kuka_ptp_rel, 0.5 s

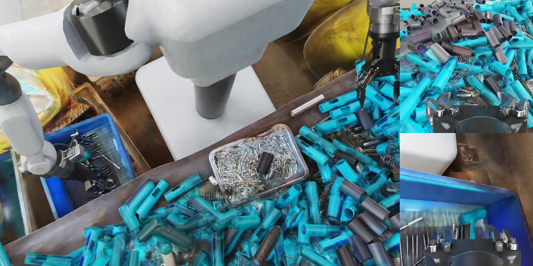R joints -106 42 27 65 -41 36 5, 131 -477 -201, 50 32 -80, 86 -9 50, 53. L joints 119 -72 -69 -136 -27 29 31, 298 315 154, 79 -25 -56, -28 -96 3, 88. Camera 274 -195 973, -15 7 -99, 45 89 0

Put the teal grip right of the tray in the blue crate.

R: PTP_REL {A1 -36.97, A2 -5.48, A3 22.70, A4 27.18, A5 21.15, A6 -7.70, A7 -4.10}
R: GRIP(54.2)
